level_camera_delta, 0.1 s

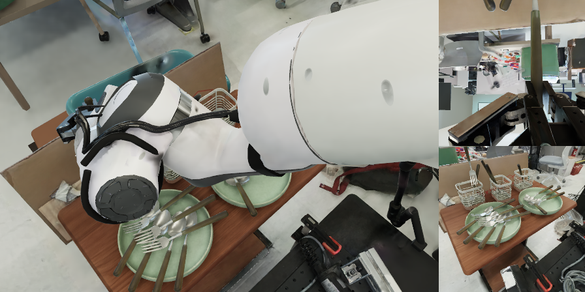R -242 545 446, -40 48 78, -88 2 -47, 14. Camera 822, 0 84 55, 100 0 0

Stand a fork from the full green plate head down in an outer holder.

R494541503499500502486
